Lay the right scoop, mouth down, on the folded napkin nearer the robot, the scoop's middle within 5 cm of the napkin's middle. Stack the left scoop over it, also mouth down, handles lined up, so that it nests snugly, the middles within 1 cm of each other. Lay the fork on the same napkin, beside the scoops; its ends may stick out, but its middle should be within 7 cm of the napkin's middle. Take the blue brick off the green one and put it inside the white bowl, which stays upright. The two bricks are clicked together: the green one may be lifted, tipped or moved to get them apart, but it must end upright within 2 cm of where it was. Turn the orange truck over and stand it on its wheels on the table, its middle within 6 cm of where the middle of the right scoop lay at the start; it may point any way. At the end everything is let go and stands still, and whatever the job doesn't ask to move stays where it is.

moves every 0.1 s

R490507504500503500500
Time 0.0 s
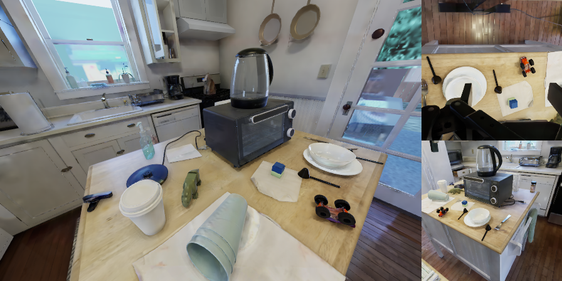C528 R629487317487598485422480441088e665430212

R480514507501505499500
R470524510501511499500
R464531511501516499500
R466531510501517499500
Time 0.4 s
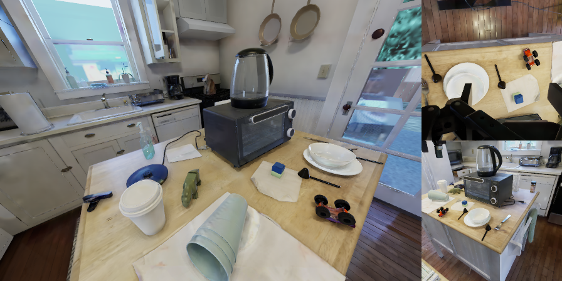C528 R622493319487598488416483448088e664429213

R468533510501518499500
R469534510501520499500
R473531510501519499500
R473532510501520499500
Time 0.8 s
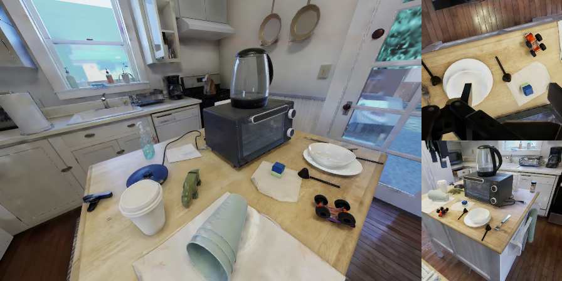C528 R613503322488599491408486463088e661427215

R473534511501521499500
R475531510501519499500
R474533510501520498500
R473534511501520498500
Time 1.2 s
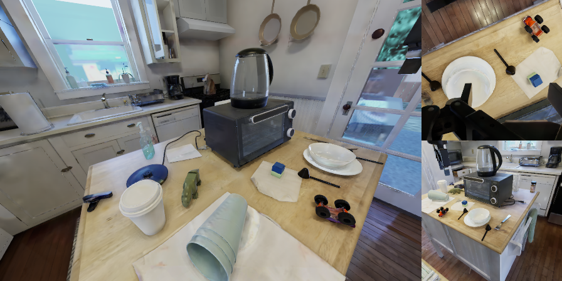C528 R605513325489599495403488480088e657425219

R475532510501519499500
R474534511500520499500
R473535512500521498500
R475532511500519498500
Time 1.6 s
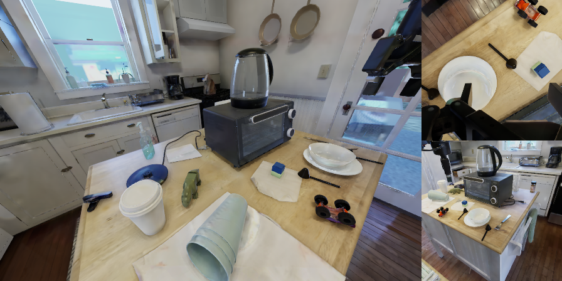C528 R597522328491600499400491498088e652423224

R474533512499520498500
R472534512499521498500
R475532512499519499500
R473533513499519498500
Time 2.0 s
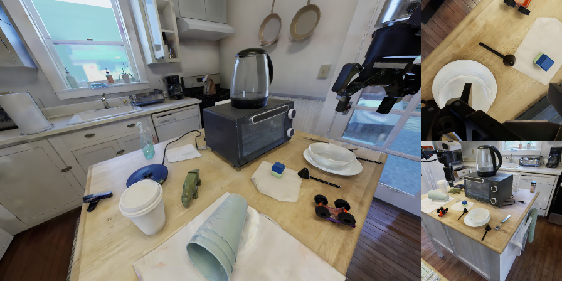C528 R589532330493600500401493515088e645421232

R471534514499520498500
R473531514499519499500
R470531515499520498500
R469531517499521498500
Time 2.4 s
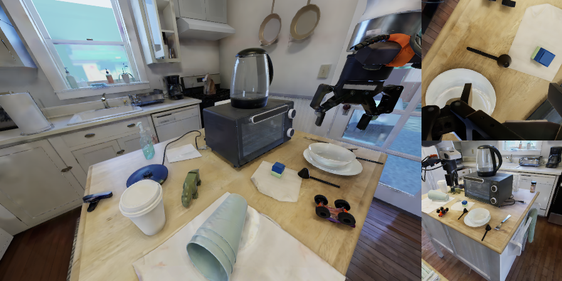C528 R581542332496600501406495533088e639421241

R471529517499519498500
R469530518499519498500
R469531520499520497500
R471529519499518497500
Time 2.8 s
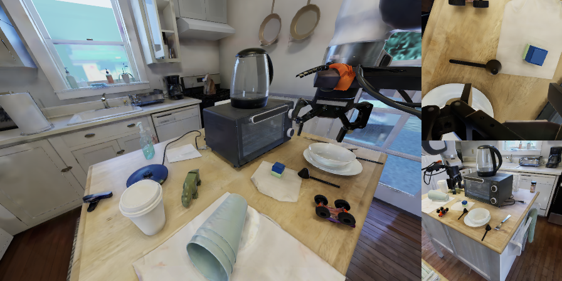C528 R572550335497600501414497551088e632422251

R471528519499514497500
R473525518499510498500
R475521517499508498500
R477518515500506499500
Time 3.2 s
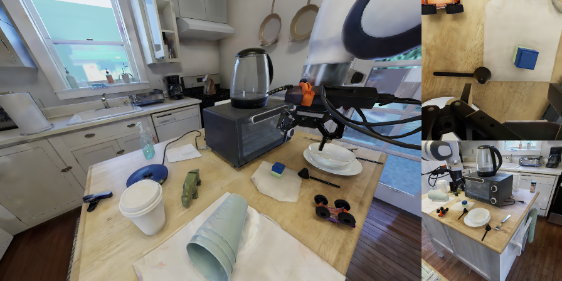C528 R565558338499600500419499559088e626424261

R480514513500505499500
R483511511500504499500
R486509509
R488507508
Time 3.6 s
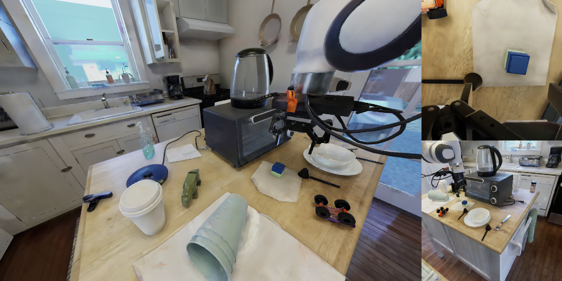C528 R561561340499600499421500562088e622427266

R490507507
R491507507
R491507507
R492506507
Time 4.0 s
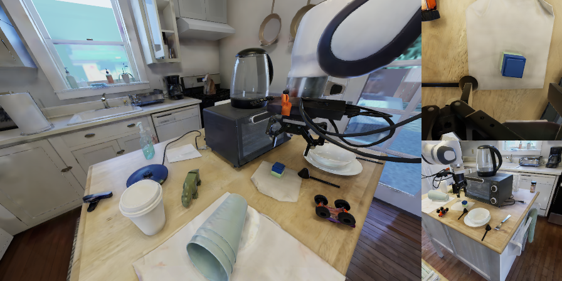C528 R559563340500600499421500562088e621428268

R494504506
R495502505
R496500504
R497500504
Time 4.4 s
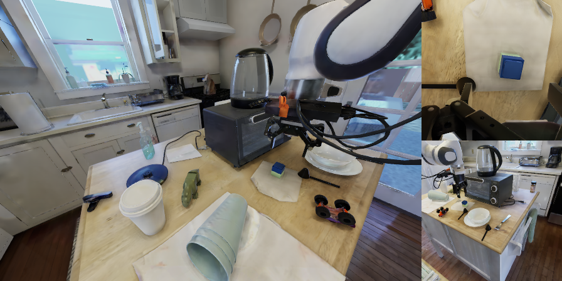C528 R558564341500600499421500562088e620428269

R497499504
R498500503
R498500502
hold
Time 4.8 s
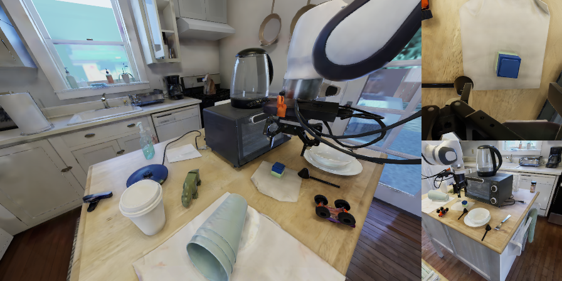C528 R558564342500600500422500562088e620428270

hold
hold
hold
hold
R496506501500504500463
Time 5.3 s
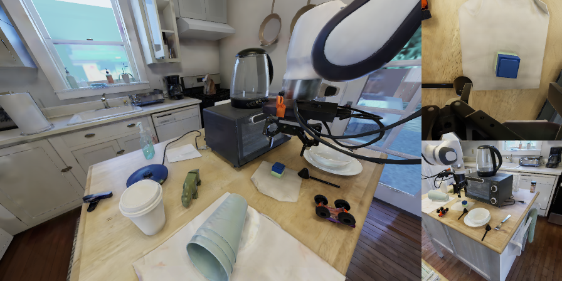C528 R557564342500600500422500563086e619429270

R491512502500507500463
R491522502500508500466
R493529502500507500477
R496531503500505500487
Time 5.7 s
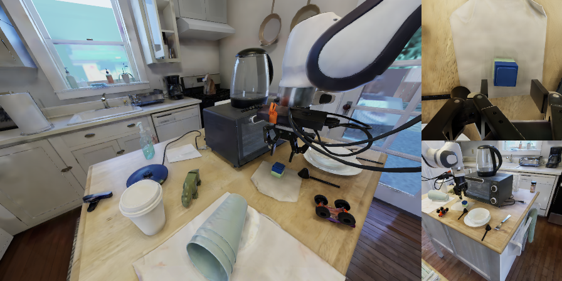C528 R555569341500600499427500568052e617431273

R499529504500504500500
R500523505501503500500
R500518505501503500500
R500513504
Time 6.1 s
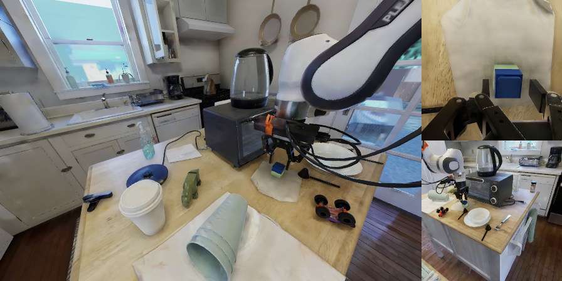C528 R555577342500600499429501570051e614434277

R500510503
R501509503
R501509503
R501508503
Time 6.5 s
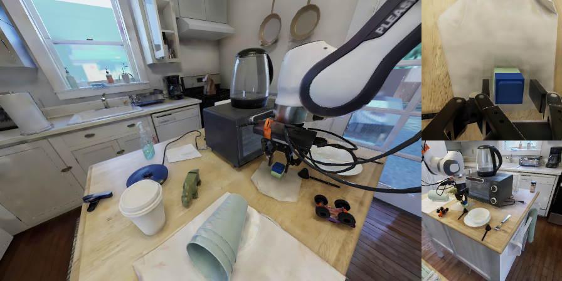C528 R554580342500600499429501571051e613435279

R501507503
R501505504
R501503504
R502502504
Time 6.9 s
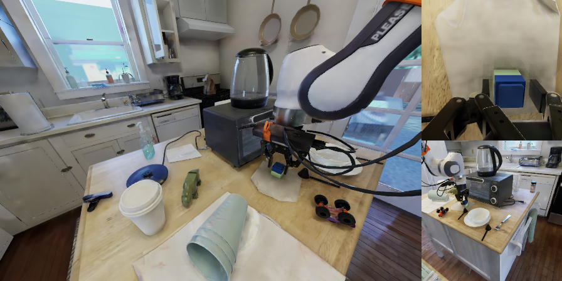C528 R554581342500600499430501571051e613436280

R502501503
R502500503
R501500502
hold
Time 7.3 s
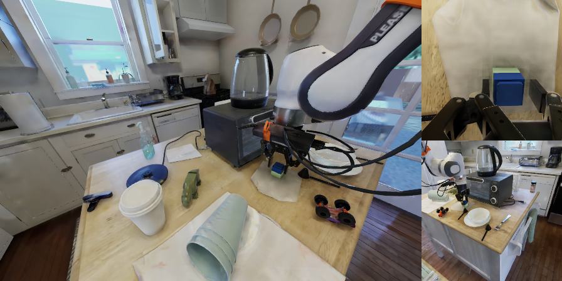C528 R555581342500600500430500571051e612436280

R501500500500500500460
R501500500500500500460
R501500499500500500460
R501500499500500500463
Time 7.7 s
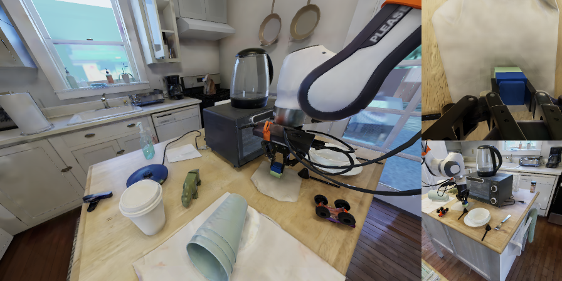C528 R555581343500600500430500571032e612436280

R500500499500500500468
R500500499500500500468
R500500499500500500468
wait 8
R501496500
R501492500
R510492491504496504490
R519492482508492509490
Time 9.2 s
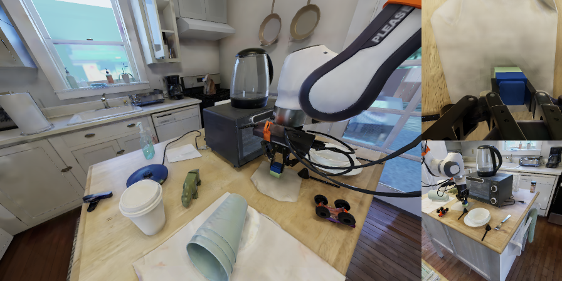C528 R554581343498600502429497570032e613435279

R528489473511488513490
R537486465511486514490
R542486462511485514490
R544486464512485515490
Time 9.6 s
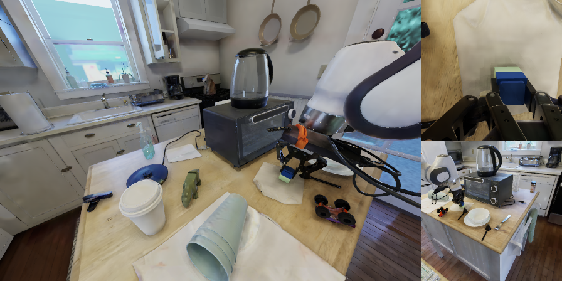C528 R560580334481598512423478560032e620431275

R545487468513484515490
R545489471513484515490e582500519
R546490472514483518490e603511532
R546490471515481521490e622524539
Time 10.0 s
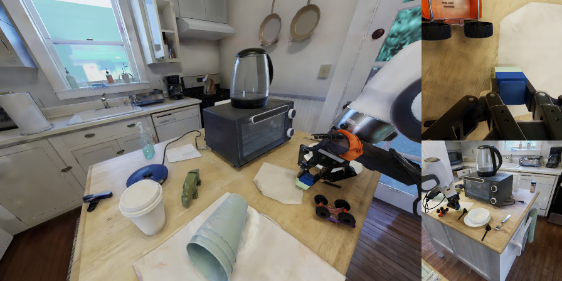C528 R571580326472595516420468550032e633429276

R544490469515480526490e642539541
R539486469515479530490e660553535
R532486470514479533490e657559525
R520487475510484528490e629553515
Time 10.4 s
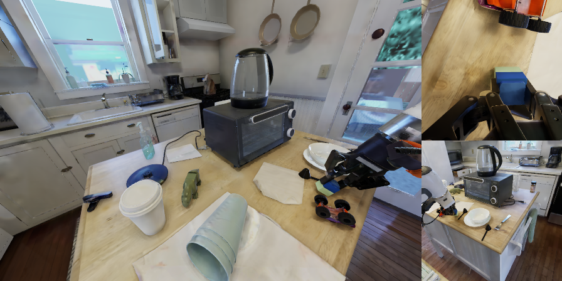C528 R583580320455587519419451533032e657435283

R507487482507489523490e595543506
R498488492505494515490
R494492501504497508490
R495495505504497503490
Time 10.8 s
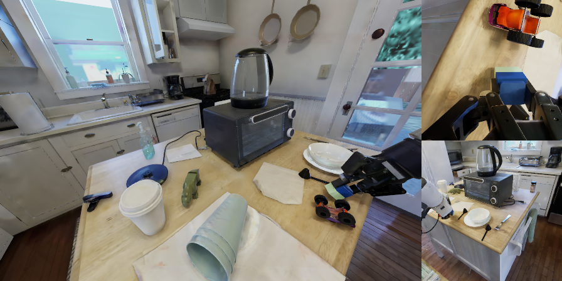C528 R583578315440578518427438528032e677444285

R499497506504498500490
R501499506503498500490
R501499505e503501499
R501500504
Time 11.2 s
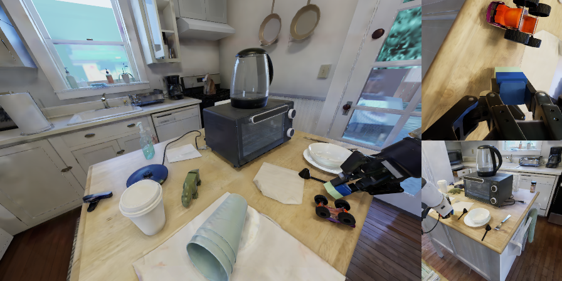C528 R583577316440578519426437525032e677444285

R501500503
hold
hold
hold
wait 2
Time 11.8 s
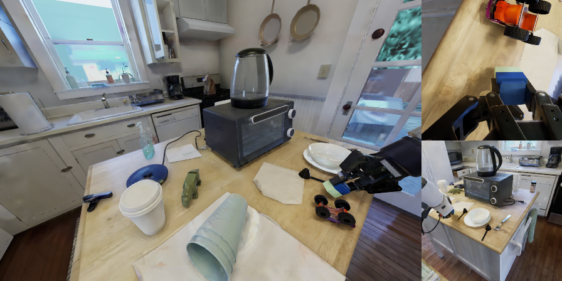C528 R583577317440577520426437524032e677444285

hold
hold
hold
hold
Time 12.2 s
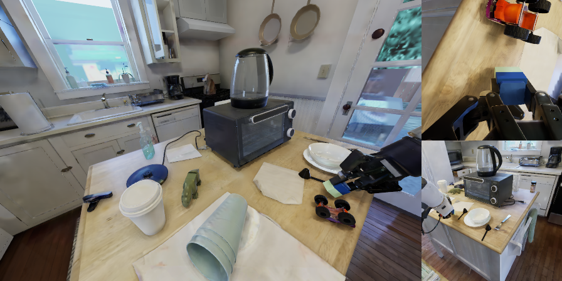C528 R583577317440577520427436524032e678445285

hold
hold
hold
hold
R500500498500494499490
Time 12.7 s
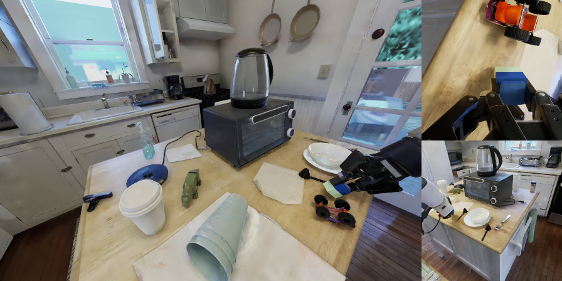C528 R583577316440577519426437524032e678445284

R501500497500487499490
R501499497500482499490
R502498498501480500490
R501497502501479503490
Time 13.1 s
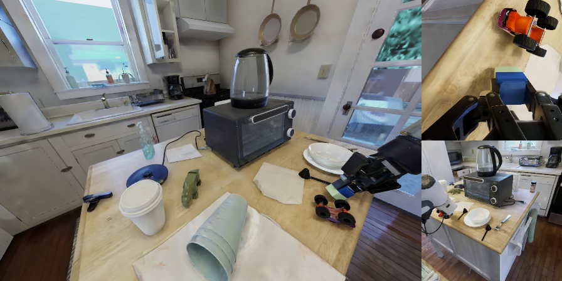C528 R584578314439579507422439511032e684445279

R498497505501479505490
R495497508501479507490
R493497510500479509490
R495498508499483516490e561571486
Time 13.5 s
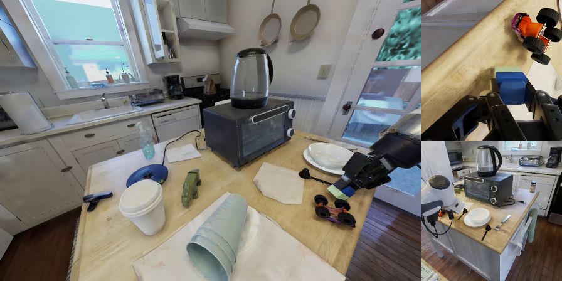C528 R585578315437577493423437494032e696454274

R497500505498487522490
R500501501498495527490
R501503496497502530490
R497502495498503527490
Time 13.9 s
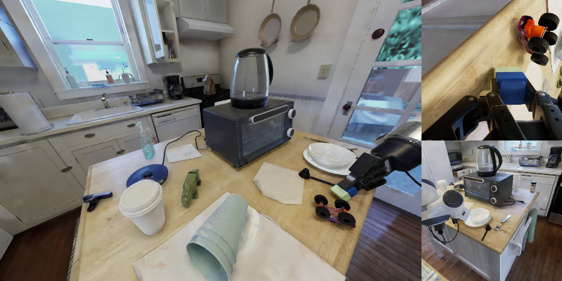C528 R589580316424563487437422492032e712473266

R494502495498503522490
R491500498499501514490
R491501500500500508490
R493509499500499503490
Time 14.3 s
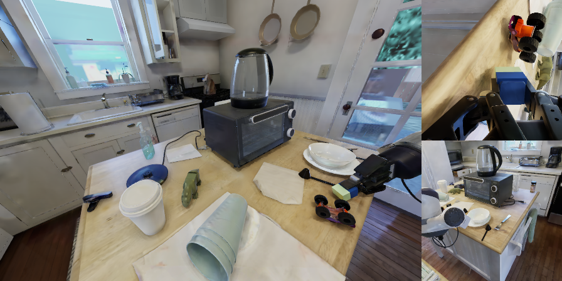C528 R588579316414550489450413494032e719488257

R495518497
R497521496
R496520496
R495515497
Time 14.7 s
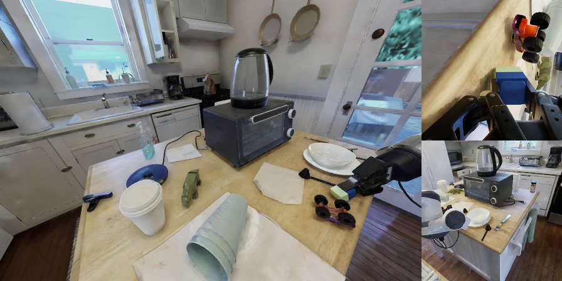C528 R587581315413549489452413494032e719490258

R497515497
R498515497
R499515497
R502515497
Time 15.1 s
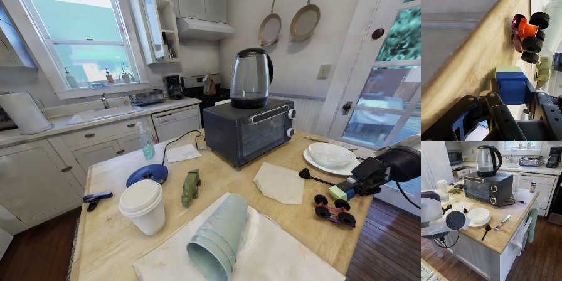C528 R587581315413548489453412493032e719491258

R505515497499499497490
R507515498499499497490
R509515498499499497490
R511515498499499497490
R513515499499499497490e501502496
R515515499499499497490e502502494
R517515499499499497490
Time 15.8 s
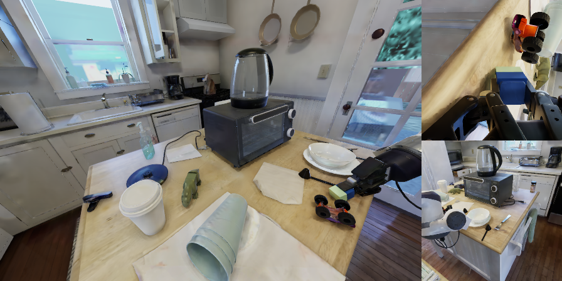C528 R587581316413548488453412493032e719492257

R518515499499500497490
R518514499499500497490
R517514499500499496490
R515512498500499497490
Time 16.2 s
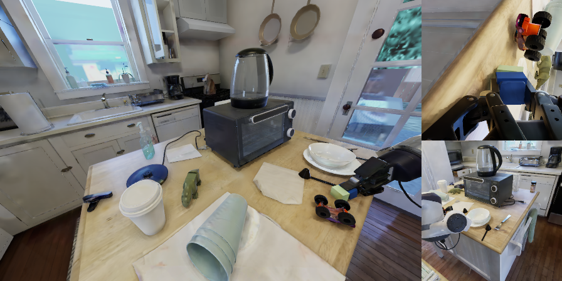C528 R590581316413548489453412494032e720493255

R515512498500499497490
R517512498499499497490
R518508499499499497490
R519503499499499497490
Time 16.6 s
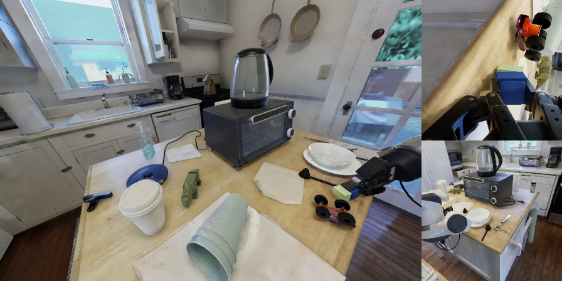C528 R591581316413548488453412493032e720492253

R517495499500499493490
R513487498501499489490
R507472495501499481490
R501461490501499473490
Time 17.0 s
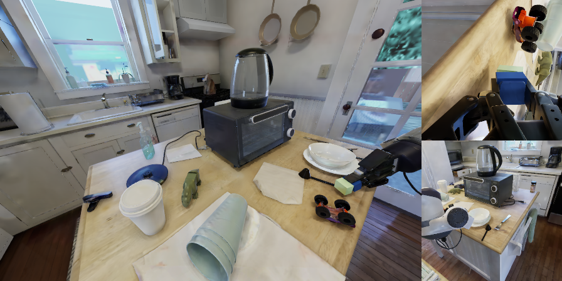C528 R594577319414551490450414491032e720489251

R501471486500499476490
R504489482499500481490
R507505483498501487490
R507507489498502493490
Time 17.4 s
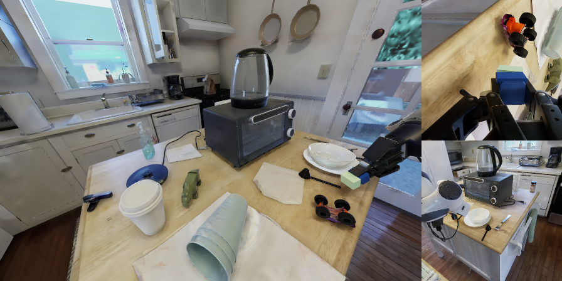C528 R593569317425565488436424488032e715472253

R504504494498503496490
R502502496499503497490
R501501496499503497490
R501501497
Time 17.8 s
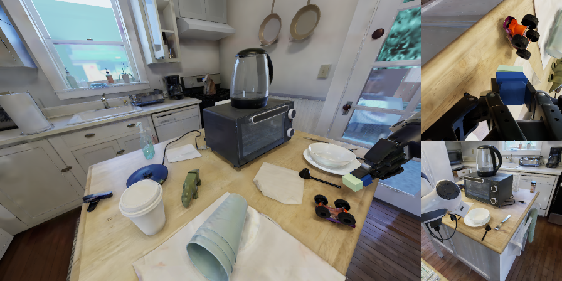C528 R594570316426567489434425491032e714469252

R501501498
hold
hold
hold
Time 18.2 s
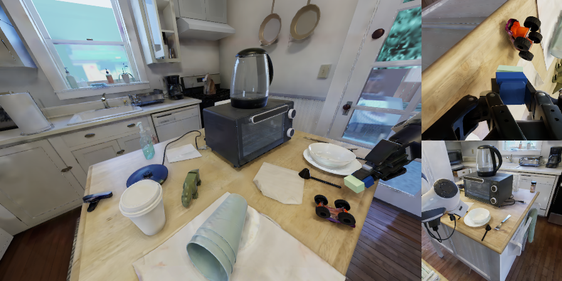C528 R594570315428568489432427491032e713468252

R499499502
R499499501
R499499501
R499499501
R499499501
R499499501
R495505501499500507490
R492511500499500513490
R488517499498500520490
R483519500498499524490
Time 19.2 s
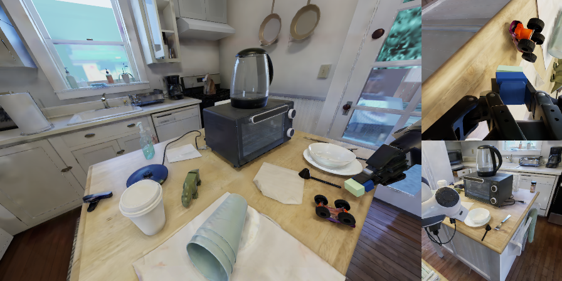C528 R595574315423563489437422493032e715473252

R477520500499499521490
R472521500499498515490
R475524499500497510490
R481527500500497505490
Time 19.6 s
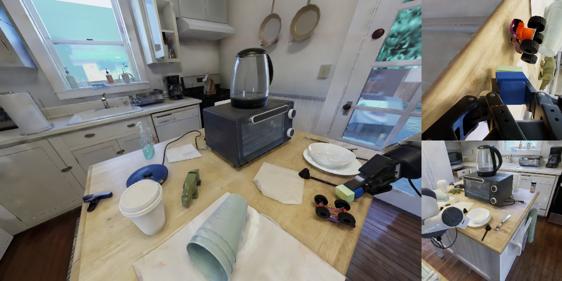C528 R590579314415552489448414495032e719487254

R488524500501497503490
R493519500501498502490
R496515499
R499515498
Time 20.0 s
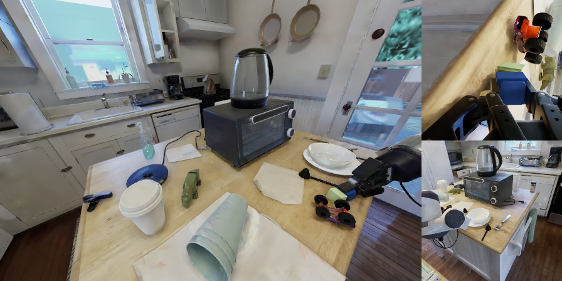C528 R588581315414550489450414495032e719490258

R499515498
R499515498
R501515498
R503515498
R505515498
R507515499
R509515499
R511515499
R513515499
R515515499
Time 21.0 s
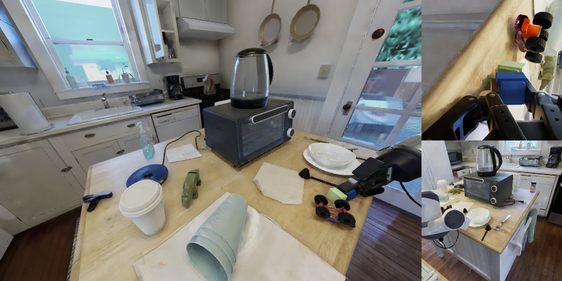C528 R588581315414550489450414495032e719490257

R516515499
R516515499
R516515498500497500490
R516515498500497500490
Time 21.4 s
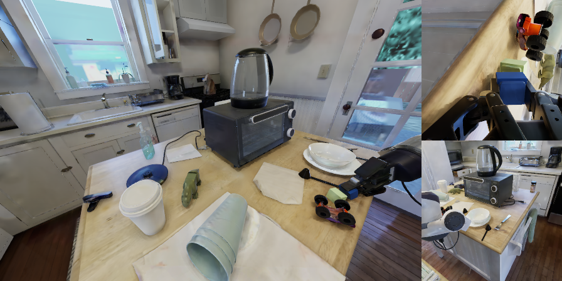C528 R590581316414550490451413495032e719490255

R517515498500497500490
R517515498500497500490
R518511498500497500490
R518506498499497499490
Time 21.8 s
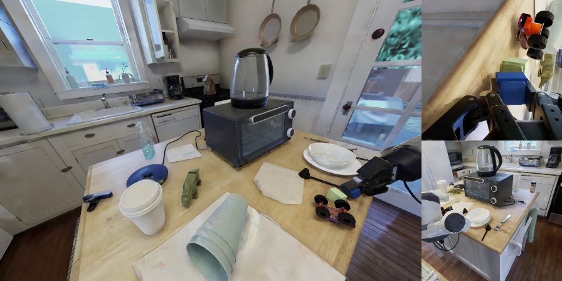C528 R592581316414550490451413495032e720490253

R516497498500497495490
R512488497501497492490e495471495
R505473493501496484490e485442501
R500462488501496477490
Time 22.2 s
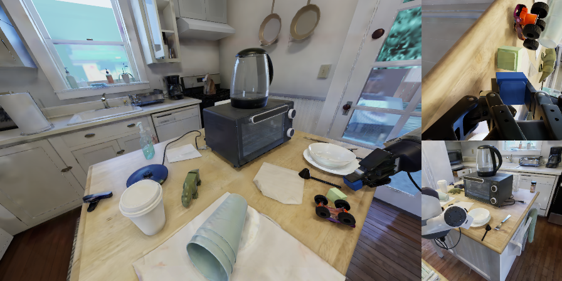C528 R594575320416554492446416493032e719485251

R500473483500496479490
R504491481499496483490
R508506483498498489490
R507509490499499494490
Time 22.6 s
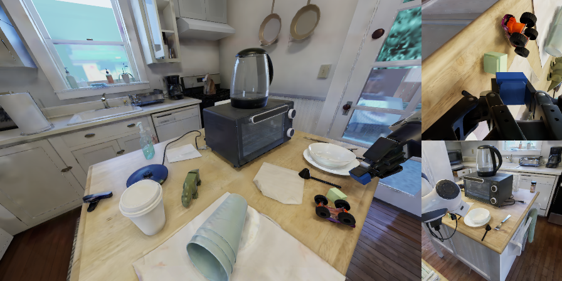C528 R594569317426566489434425490032e714470252

R505506495
R502503496
R502502497
R501502498
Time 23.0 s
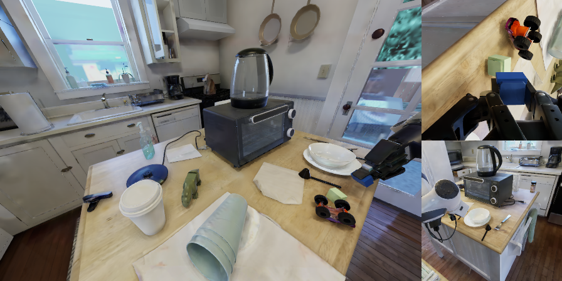C528 R594570316427567489433426490032e714469252

R501501499
hold
hold
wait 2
R502493508500505496490
